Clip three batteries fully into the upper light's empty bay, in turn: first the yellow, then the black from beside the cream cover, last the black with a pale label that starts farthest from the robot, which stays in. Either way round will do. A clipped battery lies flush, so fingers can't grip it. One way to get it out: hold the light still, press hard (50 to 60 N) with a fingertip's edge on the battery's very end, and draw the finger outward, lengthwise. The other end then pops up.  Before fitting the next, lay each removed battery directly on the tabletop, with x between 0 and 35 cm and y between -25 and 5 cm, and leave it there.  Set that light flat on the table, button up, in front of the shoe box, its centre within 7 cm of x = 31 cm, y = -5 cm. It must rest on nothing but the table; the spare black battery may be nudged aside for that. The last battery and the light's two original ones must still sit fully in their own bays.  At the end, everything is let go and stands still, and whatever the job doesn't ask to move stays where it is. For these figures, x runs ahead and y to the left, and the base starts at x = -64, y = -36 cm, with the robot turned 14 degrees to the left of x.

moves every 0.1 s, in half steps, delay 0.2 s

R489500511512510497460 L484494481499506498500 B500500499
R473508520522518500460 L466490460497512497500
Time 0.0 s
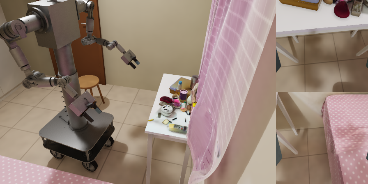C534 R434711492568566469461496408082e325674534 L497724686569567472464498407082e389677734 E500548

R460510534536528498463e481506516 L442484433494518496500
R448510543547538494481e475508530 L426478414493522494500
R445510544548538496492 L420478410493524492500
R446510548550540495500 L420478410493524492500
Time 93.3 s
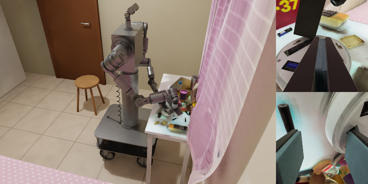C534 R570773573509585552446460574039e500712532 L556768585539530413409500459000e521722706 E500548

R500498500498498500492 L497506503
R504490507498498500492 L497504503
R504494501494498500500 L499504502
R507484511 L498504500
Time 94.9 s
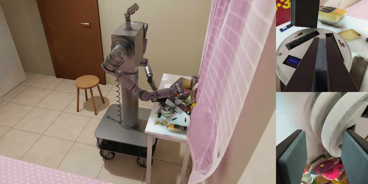C534 R568770578491587548424463552032e512703537 L554768590537533413408501461000e515725711 E500548

R500500508500486500500 L504500491
R500504502 L502504493
L500510498
L499514502
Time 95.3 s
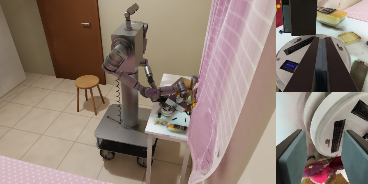C534 R567769581484587547417462542032e516699541 L555767588538533413408500460000e514724709 E500548

L499516504
L498516507
L498516507
L498518507
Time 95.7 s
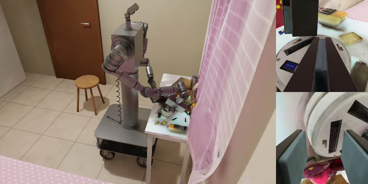C534 R567770580484587547417462542032e516699541 L555768587538531413408501460000e518724709 E500548

L497514505
L499508504
L499508504
L497510505
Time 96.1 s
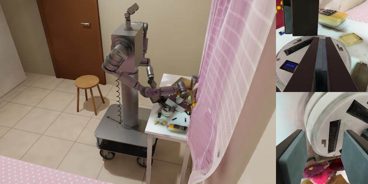C534 R567770580484587547417462542032e516699541 L555768587538530413408500460000e520723709 E500548

L497508505
L499508504
L499510502
L499508502
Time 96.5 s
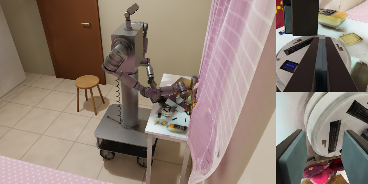C534 R567770580484587547417462542032e516699541 L555768587538530413408500460000e520723709 E500548

L497508505
L497510505
L499510504
L499508504
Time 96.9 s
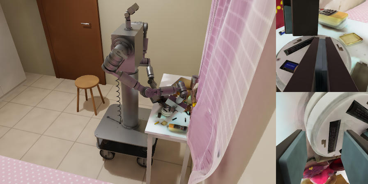C534 R567770580484587547417462542032e516699541 L555768587538530413408500460000e520723709 E500548

L497508505
L497510505
L499508502
L499508502
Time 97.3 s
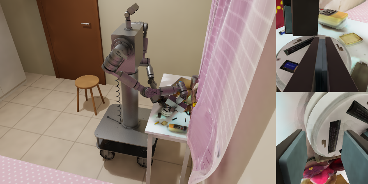C534 R567770580484587547417462542032e516699541 L555768587538530413408500460000e520723709 E500548

R501504498498502500500 L497508505
R504508493 L497508505
R504508493498500499500 L499510504
R503506495 L499508502
R501506498 L497508503
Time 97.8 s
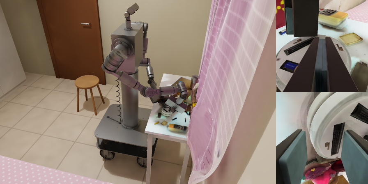C534 R567771580484587546418463543032e517699541 L555768587538530413408500460000e520723709 E500548

R500506500 L497510505
R500506500 L499508504
R500506498 L499508504
R497506497 L499508504
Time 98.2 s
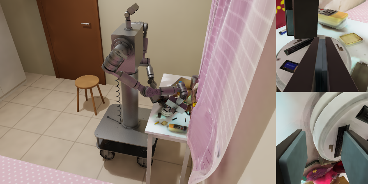C534 R568772579485588546417463543032e517699541 L555768587538530413408500460000e520723709 E500548

R497506497 L497508505
R500504498 L497510503
L499510502
L499508502
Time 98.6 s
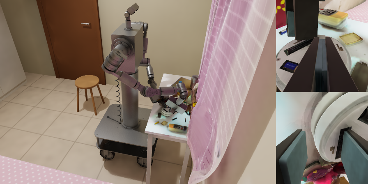C534 R568772579485588546417463542032e517699541 L555768587538530413408501460000e520723709 E500548

L497508505
L497508505
L499508504
L499508504
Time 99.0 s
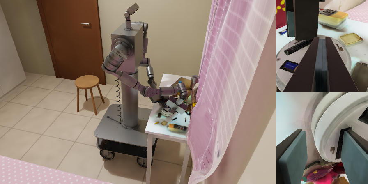C534 R568772579485588546417463542032e517699541 L555768587538530413408500460000e520723709 E500548

L497508503
R498504499 L497510505
R495506497 L499510504
R497508495 L499508502
R496508493 L497510503
R494508493 L497510505
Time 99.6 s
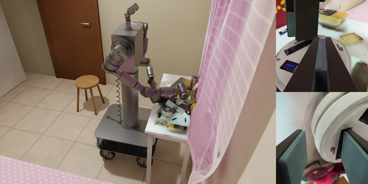C534 R568772579485587546417464542032e516699541 L555768587538530413408501460000e520723709 E500548

R494510493 L497510505
R494510493 L497512505
R492510492 L498512507
R500500500 L500500500500500500500
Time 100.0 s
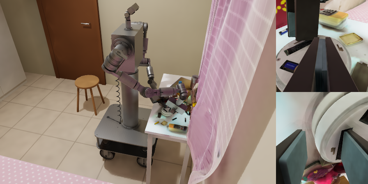C534 R568773579486587547417464542032e516700540 L555768587538530413408501460000e520723709 E500548

R500500500 L500500500
R497496497 L496500507
R499484496 L498496507
R499490496 L497502505
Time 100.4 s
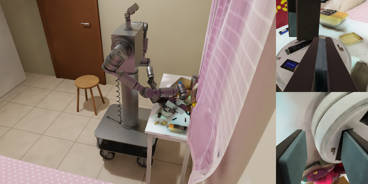C534 R567773579486587547417464542032e516700540 L555768588538530413408501460000e520723709 E500548

hold
hold
hold
hold
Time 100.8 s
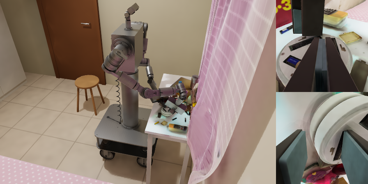C534 R566772578485588546417463542032e515700539 L554768588538530413408500460000e518724710 E500548

R500496500 L501498498
R500494500 L503492495
R498494500502504500500 L501488498
R499494502502506500500 L500484498
R495496503502512501500 L512490499
R495496503503518503500 L524498498
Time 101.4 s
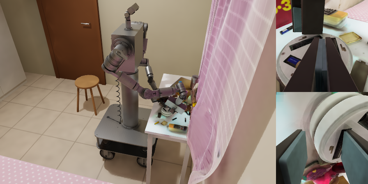C534 R566771578486588546418464543032e514701538 L555767588538532413408501460000e517724710 E500548

R496500501502510501500 L530500497
L532502496
L520506497
L508510498
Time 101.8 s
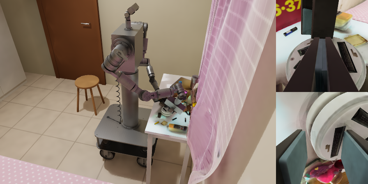C534 R566770578489587549422462550032e511704537 L559766588538532413408500460000e519724709 E500548

L502512501
L499514502
L497514505
L496516507
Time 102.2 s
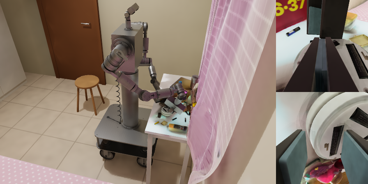C534 R566770578489587549422462550032e511704537 L561768587538531413408500460000e525722708 E500548

L498516507
L498516507
L497512505
L497508505
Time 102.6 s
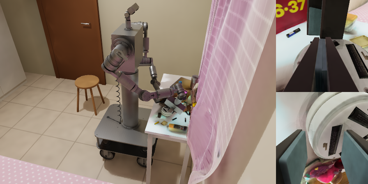C534 R566770578489587549422462550032e511704537 L561768587539529412408500460000e527721708 E500548

L497508505
L497510503
L499508504
L499508504
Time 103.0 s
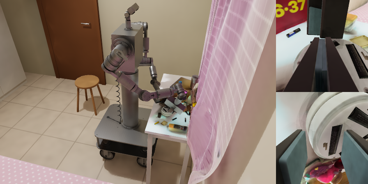C534 R566770578489587549422462550032e511704537 L561768588539529412409500460000e527721708 E500548

L499508502
L499508502
L497510505
R500504502 L497508505
R502508501500504500500 L499508504
R502508500 L499508504
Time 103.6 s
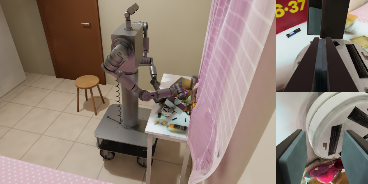C534 R566770578489587549422462550032e511704537 L561768588539529412408500460000e527721708 E500548

R498508500 L499508502
R500508500 L499508502
R500506500 L497508503
R500504500 L497508505
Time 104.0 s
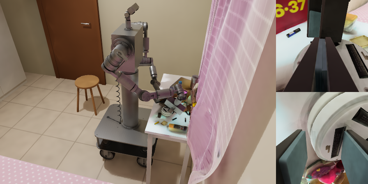C534 R566772578490587549423462551032e511704537 L561768588539529412408500460000e527721708 E500548

R500504500 L499508504
R497506497 L499510502
R495508497 L497508503
R498506499 L497508505
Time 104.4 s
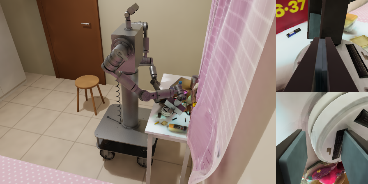C534 R566772578490586549423462551032e511704537 L561768588539529412408500460000e527721708 E500548

L499508504
L499508502
L497510503
L497508505
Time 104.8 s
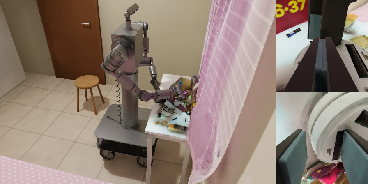C534 R566772578490586550423462551032e511705537 L562768588539529412408500460000e527721708 E500548

L497508505
L499508502
L499508502
L497508505
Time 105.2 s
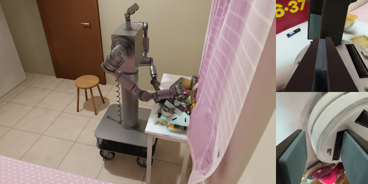C534 R566772578490586550423462551032e510705537 L562768588539529412408500460000e527721708 E500548

R497502497 L497508505
R497504495 L499510504
R496506493 L499510504
R496506493 L499510504
R496506491 L500510506
R495506489 L500512508e489506505
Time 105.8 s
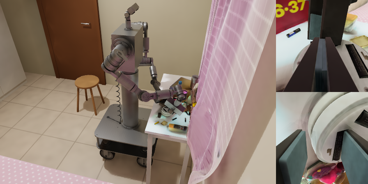C534 R566772578491586551423462551032e510705536 L562768588539529412408500460000e527721708 E500548

R495508489 L500512506e488504503
R495508489 L502512508
R495508487 L502512508
R495508487 L502512508
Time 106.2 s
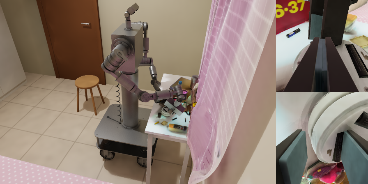C534 R566773578491585552423461551032e510705536 L562768588538528412408500460000e526721708 E500548

R497508488 L500510508
R496508491 L500512506
R496506491 L501512506
R498506490 L501510506
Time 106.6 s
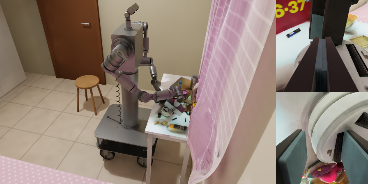C534 R566773578491585552424461551032e509705535 L562768588538528412408500460000e526721708 E500548

R496506493 L500510506
R496506493 L500510506
R498506490 L500512506
R496506491 L500512506
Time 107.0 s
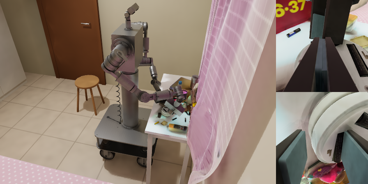C534 R566773578491585552423461551033e509705535 L562768588538528412408499460000e527721708 E500548

R496506493 L500510506
R498506492 L500510506
R502500500498496499487 L499508504
R507494504498496499487 L498504500
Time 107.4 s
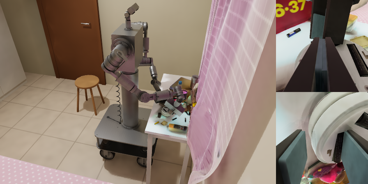C534 R566773577491585552423461551033e510705535 L562768588538528412408499460000e527721708 E500548

R507498494492496500494 L496504501
R511484510 L496504499
R507484502 L499494494
R504482499 L502486491
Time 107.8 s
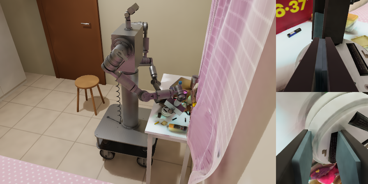C534 R565772578489586550423461550021e511704536 L562768588539529412408500460000e525722708 E500548

R497484503500502498500 L499484496
R489486505 L496482499
R488490511499502486500 L484490500
R494490516497502472500 L471498501
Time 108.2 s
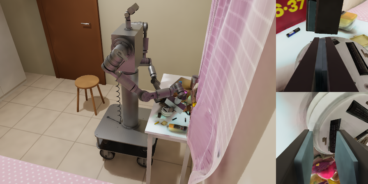C534 R566768578490587549423462551020e509705535 L561767587538532413408501460000e522723708 E500548

R492494518497502470500 L478508501
R494496518497504470500 L488512501
R497500521499502471500 L495512503
R502504524498502476500 L497516505
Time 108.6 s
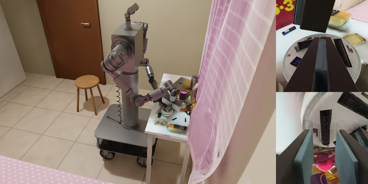C534 R565766581509588547418480554020e498713533 L557767588538532413408500460000e517724709 E500548

R506508523498502482500 L497516505
R510508524500500484500 L495514505
R508506516499500488500 L498514507
R504506509499500494500 L498512507
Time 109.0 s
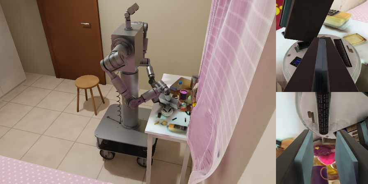C534 R567766586526585545417495556020e489718535 L557768588538530413409500460000e519723709 E500548

R501504506 L497510505
Re496504509 L499508502
L499508502
L499508502
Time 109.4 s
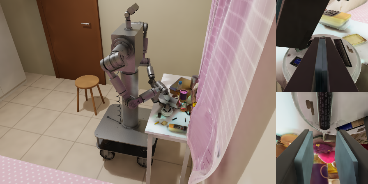C534 R567767588530584545417500556020e487719536 L557768588539529413409500460000e520723709 E500548

L499508502
L497508505
L497506505
L499506502
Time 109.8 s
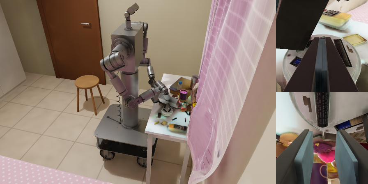C534 R567767588530584545417500556020e487720537 L557768588539529413409500460000e520723709 E500548

L499508502
L499508502
R500502500 L499508504
R500506498 L497508505
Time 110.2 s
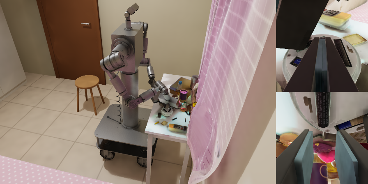C534 R567767588530584545417500555020e487720537 L557768588539529413409500460000e520723709 E500548

R500506498 L497508503
R500506498 L499508502
R500508498500498500500 L499506502
R500508498 L499508504
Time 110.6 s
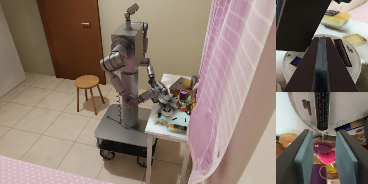C534 R567768588530584545417500555020e487720537 L557768588539529413409500460000e520723709 E500548

R501504498 L499508504
R502504500 L497506503
R500506498500498500500 L499508502
R500506498 L499508504
